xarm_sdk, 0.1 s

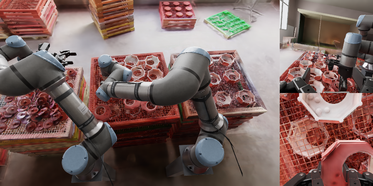R 474 185 45, 2 2 -100, -22 -98 -2, 43. L 580 388 270, 0 -100 1, -99 0 15, 87. Camera -123 26 954, 53 -3 -85, -6 -100 0
right.set_servo_cartesian([474.0, 185.1, 45.3, -178.7, -0.8, -12.7])
right.set_gripper_position(420)
left.set_servo_cartesian([580.2, 387.7, 270.4, 87.3, -81.3, 2.4])
left.set_gripper_position(848)

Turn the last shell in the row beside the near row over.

right.set_servo_cartesian([476.1, 181.7, 124.5, -176.2, -1.6, -12.7])
right.set_gripper_position(31)
left.set_servo_cartesian([586.7, 341.7, 262.4, 89.3, -72.5, -3.8])
left.set_gripper_position(847)
